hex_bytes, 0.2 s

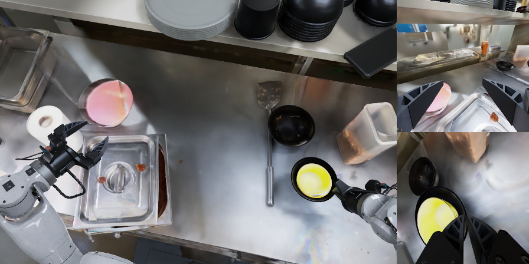R 428 934 204, -11 89 45, 67 40 -62, 3. L -299 781 348, 54 29 79, 82 4 -58, 90. Camera 1081, 0 91 41, 100 0 0

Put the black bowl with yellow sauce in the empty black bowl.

8F67E18267B08677FFFFF800800800800800800000
